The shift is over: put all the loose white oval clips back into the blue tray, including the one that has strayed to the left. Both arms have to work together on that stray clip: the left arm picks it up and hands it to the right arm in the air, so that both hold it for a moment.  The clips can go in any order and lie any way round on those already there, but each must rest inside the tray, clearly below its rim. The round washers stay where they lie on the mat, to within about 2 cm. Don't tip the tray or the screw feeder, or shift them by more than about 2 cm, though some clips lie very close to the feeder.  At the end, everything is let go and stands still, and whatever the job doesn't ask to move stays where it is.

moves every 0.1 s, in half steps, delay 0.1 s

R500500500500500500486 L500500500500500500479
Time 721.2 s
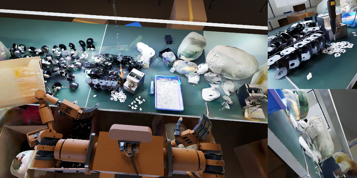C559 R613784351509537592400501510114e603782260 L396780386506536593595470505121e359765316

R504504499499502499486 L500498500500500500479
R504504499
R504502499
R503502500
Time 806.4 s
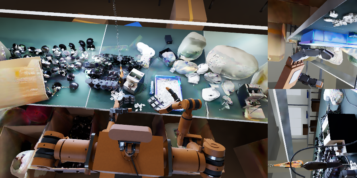C559 R564760403465455582586450509114e590770309 L499785377594485470531576558111e390779284

R525500511500514500500e472498497
R514500506500506500500e470498496
R517500506500508500500 L504498501500498500500
R523500508500512500500 L507498501
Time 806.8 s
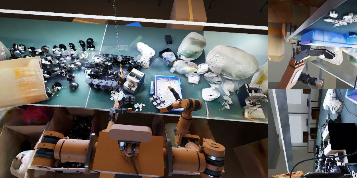C559 R568760405471455584586450503114e587770309 L500785377594484470531576558111e390779284

R527500510500512500500 L507498501500498500500
R525500511500512500500 L506498503
R525500511499512499500e473494501 L506498503499498501500
R527500510499512499500e470494501 L508498503
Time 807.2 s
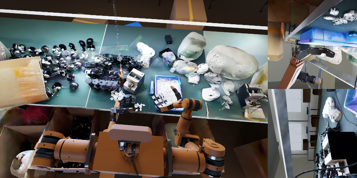C559 R573760407478455587586450495114e586770309 L501785377595485471530576558111e392780284

R517500506500510500500 L504500501
R516500507500508500500 L504498501500498500500
R523500508500510500500 L507498501
R527498510500512500500 L507500501
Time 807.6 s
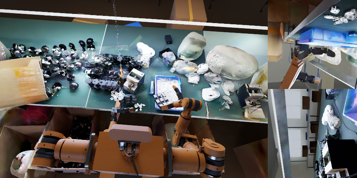C559 R578760409486455588585449488114e582769309 L503784378595485472529576558111e394780283

R525498511500512500500e480494503 L506500503500498500500
R525498511500512500500e476492501 L507498504
R525500511500514500500 L508496503500498500500
R514500506500508500500 L504500501
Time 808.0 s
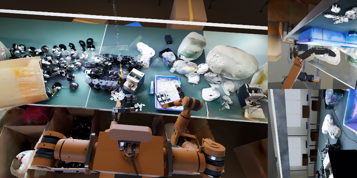C559 R584760412494455589584449480114e580768310 L504784378595485474528576558111e396780283

R514500506500506500500 L504500501
R523502508499510501500 L507498501500498500500
R527502510499512501500e483490506 L507498501
R525502511499512501500e480490506 L507498501
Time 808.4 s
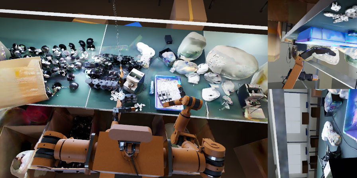C559 R587760413499456590583450476114e579767311 L505784379596485475528576558111e398780283

R525502511500512503500 L507498501500498500500
R527502510500512503500 L506498503
R518502507499508501500 L504500501
R514508506497504506500 L507500501500498500500
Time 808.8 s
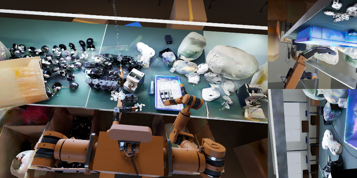C559 R592761415508456590581451469114e577765312 L506783379596485476527576559111e400780283

R518514507494502511500e493488513 L508498503
R520518508493502513500e493486516 L508496503500496500500
R518518507494502514500 L508498503
R516514507496502513500 L508498503
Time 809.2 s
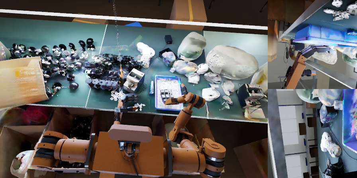C559 R596764417513460591584456469114e577763315 L508783380596485478526576559111e403780283

R514516506494500514500 L508498503
R516520507493500516500 L511496503500498500500
R518522507493500516500 L511496503500496500500
R517520506493498516500 L511498503
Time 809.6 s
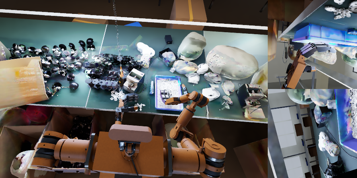C559 R599769419517467593589465471114e579761318 L511782380597485479525576560111e406780283

R513514504496500510500 L507498501
R511512503497500514500 L508498503499498501500
R514518503496500521500 L511498506499496501500
R518520504496500524500e511488517 L514496506499496499500
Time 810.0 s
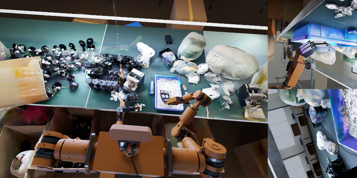C559 R601772420519472594593473473114e582760321 L513782381597485480524577560111e409779283

R513512501497500514500 L508498503
R513512501497500517500 L510496501500498500500
R516518501497500525500 L514496503500496500500
R517518500499502524500 L514496506
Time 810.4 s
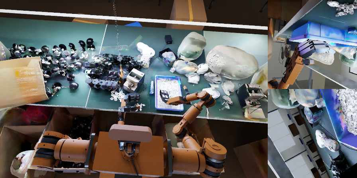C559 R604776420523478595596487474114e585758323 L515782381597485483522577560111e412779283

R517516500499502521500 L508498503
R516516501499500521500
R513514501497500520500
R511512500497500517500
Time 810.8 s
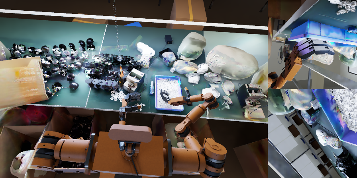C559 R608780421527484595596504473114e590757325 L516781382597485483522577560111e415778284

R511510500499500516500 Le494500514
R511510500500500514500 Le493500516
R510510501499500513500
R510508501497500511500
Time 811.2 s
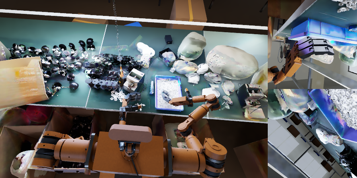C559 R610783421528488595596514474114e594756326 L517781382597485483522577560111e414778285

R508506500499500510500
R508506500500502508500
R506506500500502508500
R506504500499500507500
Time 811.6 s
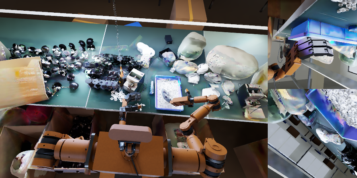C559 R611784421529491595594520473114e596755327 L517781382597485483522577560111e414778285

R507504499500500506500 Le494500514
R506504500500500506500 Le493500516
R504504501500500506500
R506504500500500506500
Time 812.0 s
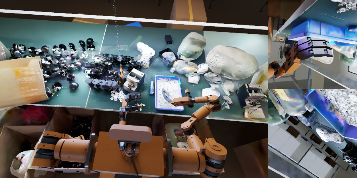C559 R612785421529493595593524473114e598755327 L517781382597485483522577560111e413778287

R504504499500500506500
R504502499
R506502500499500504500
R506504500500500506500
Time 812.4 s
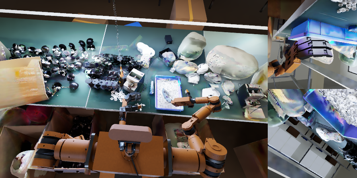C559 R612786421529494595592528473114e600755327 L517781382597485483522577560111e413778287

R506502500500500506500
R503502500
R504504499499500504500 Le496500513
R506504500500500506500 Le494500514
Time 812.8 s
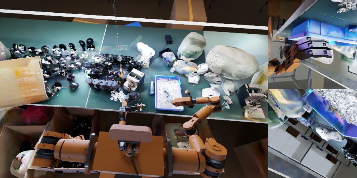C559 R613787421529496596591531474114e602754328 L517781382597485483522577560111e413778288

R506502500500502506500
R503502500
hold
hold
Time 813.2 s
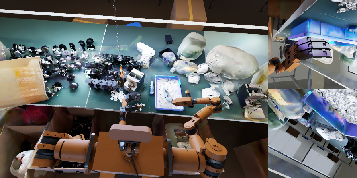C559 R613787421530496595590533473114e603754328 L517781382597485483522577560111e413778289

R501498499500500500479
R503498500500500500479
hold
hold
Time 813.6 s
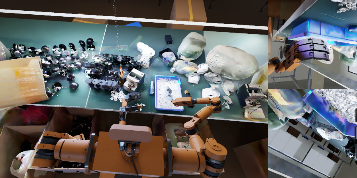C559 R614787421530496595590533473093e603754328 L517781382597485483522577560111e412778289

hold
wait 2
R500500500500500500480
R500500500500500500480
hold
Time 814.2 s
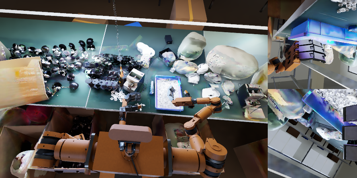C559 R613787421530496595590533473072e603754328 L517781382597485483522577560111e412778289

hold
hold
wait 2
R500500500500500500480
R500500500500500500480
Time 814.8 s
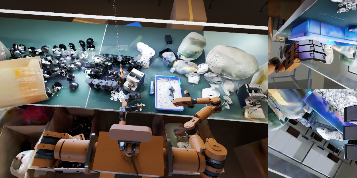C559 R613787421530496595590533473062e603754328 L517781382597485483522577560111e412778289

hold
hold
hold
hold
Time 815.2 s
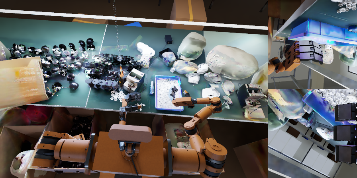C559 R613787421530496595590533473053e602754328 L517781382597485483522577560111e412778289

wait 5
R482498499499496499500e493500501
R432492494496486493500e472500503
R376484486491474486500e445500502
R332474473489464480500e426500500
R310466461491460477500e414498496
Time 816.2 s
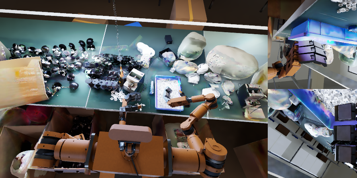C559 R596785419517500599595525483053e595754328 L517781382597485483522577560111e412778289

R310458449496460476500e412496492
R330458444497462475500e422496487
R368464448501470479500e439494487
R421476466501482487500e462496490
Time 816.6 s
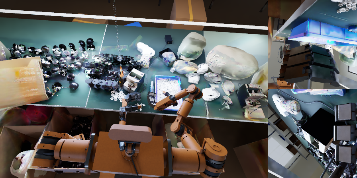C559 R558777408489502599599507511053e579754326 L517781382597485483522577560111e412778289

R469492486499494496500e486498497
R494498497
hold
hold
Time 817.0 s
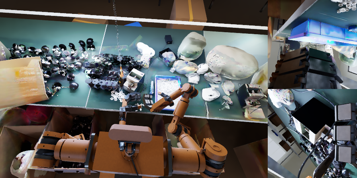C559 R551775405484503599599504516053e575753325 L517781382597485483522577560111e412778289

hold
R496500501504496499500e503504497
R487498504513490493500e504510493
R473498504525480486500e506520486
R455500500535470482500e508528477
R435504489540460477500e511534472
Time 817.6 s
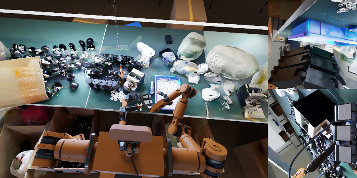C559 R547774406473491596596494527053e576756323 L517781382597485483522577560111e412778289

R417510473542452474500e516536467
R401520452542444477500e520540463
R391530431540438477500e521538462
R394540414534438480500e521536462
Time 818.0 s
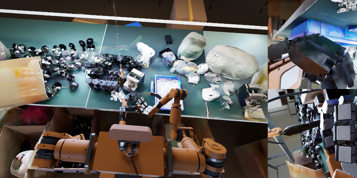C559 R524777396431470566572462558053e579765315 L517781382597485483522577560111e412778289

R402546403527440484500e520532463
R418546404521448487500e518526467
R440538421516460490500e516520476
R467524451508478494500e510512484
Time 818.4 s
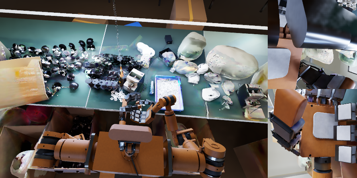C559 R508785379410470532544446572053e583770309 L517781382597485483522577560111e412778289

R490508482503492500500e504504493
R499502496
hold
hold
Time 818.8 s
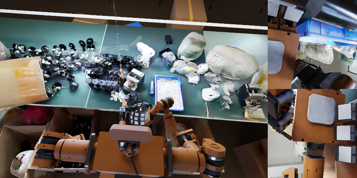C559 R505788374408470525538443573053e584771307 L517781382597485483522577560111e412778289

hold
R500502506500500500540 L499506501
R501504513500500500540 L500512503
R501506516500500500532 L501514501
R500504514500500500521 L501512501
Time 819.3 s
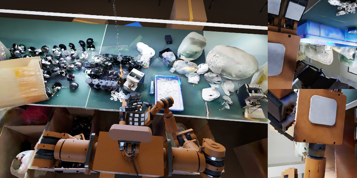C559 R505788375408470524538443573101e584771308 L517783382597485484522577560111e412778289

R500504511500500500506 L500510500
R501502510 L500510500
R501502507 L501508501
R500502508 L501508501
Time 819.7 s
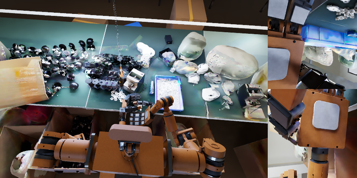C559 R505789378408470525538443573114e584770309 L516786382597485484522577560111e413778290

R500502508e511496511 L501506501
R501502504e513496510 L500504500
R501502504 L500502500
R500502506 L500502500
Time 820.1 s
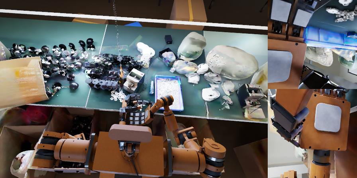C559 R505789379408470525538443573114e585770311 L517787383597485484522577560111e413778290

R500500506 L500504500e499498513
R500500506 Le499498513
R501500504 L500502500
R501500504
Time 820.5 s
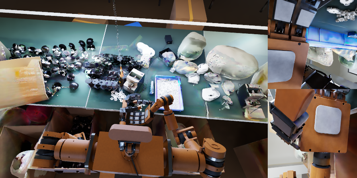C559 R506789380408470525538443573114e586769311 L517787382597485484522577560111e413778292

R499502504 L500502500
R499502504 L500504500
R501500504
hold
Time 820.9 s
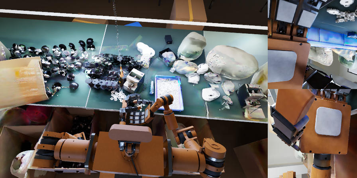C559 R506790381408470525538443573114e586769312 L517787383597484484523577560111e413778292

Re510498507 L501504499
Re510498507 L501506499
L500506497
L499506499
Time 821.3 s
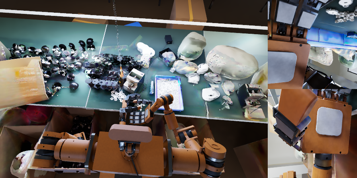C559 R506790381408470525538443573114e587769313 L517787383597484484523576560111e413778292

Le500498511
Le500498511
hold
hold
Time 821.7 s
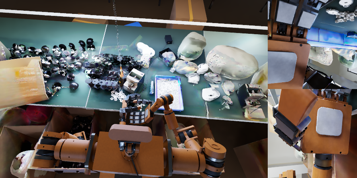C559 R506790381408470524538443573114e587769313 L517787383597484484523576560111e413778293

hold
R500500503 L500500489
R500500506 L499502476501498501500
L497502472
L497502472503500500500
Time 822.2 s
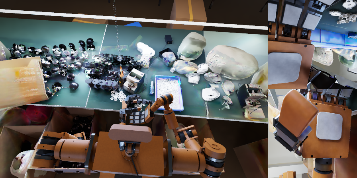C559 R506790382408470524538444573114e587769313 L516788380598485484522576561111e412778292

L499502484
L493500484501502499500
L487498479501504499500
L490500484
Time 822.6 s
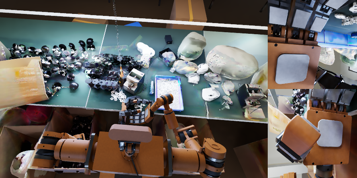C559 R506790382408470524538444573114e587768313 L515788375597485482523575562111e409779289

L490500484500504500500
L487500479500506500500
L489502483
L489500483500504500500
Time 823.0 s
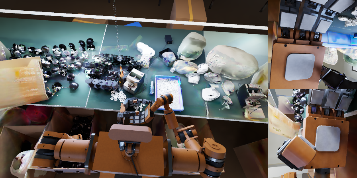C559 R506790382408470524538444573114e587768313 L513788372597485480525575561111e405779288

L487500479500506500500
L490502484
R500502500 L491500483500504500500
R500504500 L491500477500506500500
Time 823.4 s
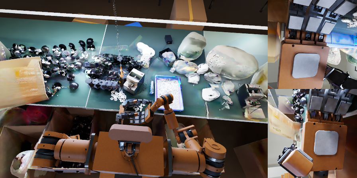C559 R505790382408469524538444573114e587768313 L510788368596485476527575561111e400780287

L494500483
R500504500e510498504 L496500484500504500500
R500504500e510498504 L494500480500506500500
L494500483
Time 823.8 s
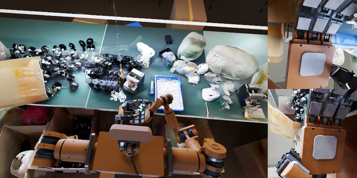C559 R505790382408469524538444573114e588768313 L509788364595485473529575560111e397780287

R500504500 L496502484499504499500
R500504500 L496500484499504499500
R500504500 L496500484500504500500
L496500487
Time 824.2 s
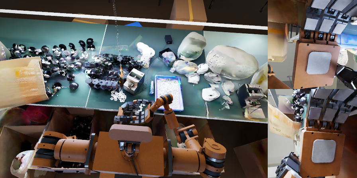C559 R505791382408469524538444573114e588768313 L508788361594484470531575559111e393779286

L497500489500504500500
R501502501 L499500490
R501504501 L497500492
L497500492500502500500
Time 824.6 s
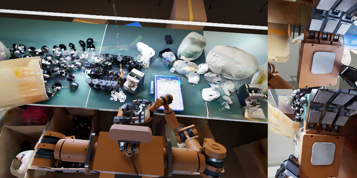C559 R505791382408469524538444573114e588769313 L508788359594484468532575558111e391779286

L497500492
L499500493500502500500
L500500494
L499500496
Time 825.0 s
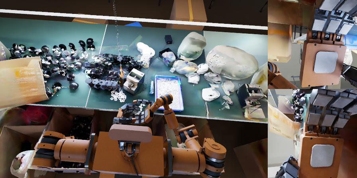C559 R505791382408469524538444573114e588769313 L507788357593485467533575557111e390779285

L497500494500502500500
L497500494
L500500494
L500500494
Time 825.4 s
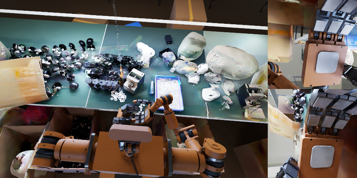C559 R505791382408469524538444573114e588769313 L507788356593485466533575557111e389779285

L499500496500502500500
L499500496
L499500496
L499500496
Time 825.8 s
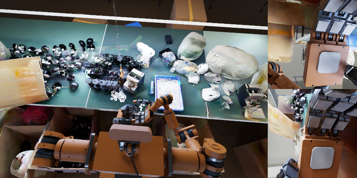C559 R505791382408469524538444573114e588769313 L507788355593485465534575557111e388779285

L499500496500502500500
L500500494
L499500496
hold
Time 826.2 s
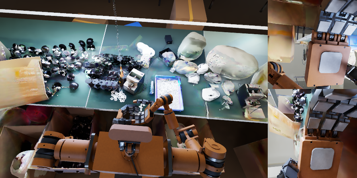C559 R505791382408469524538444573114e588769313 L507788354592485465534575557111e388779285

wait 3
L500496503
L500490508
L500490517
L503490523
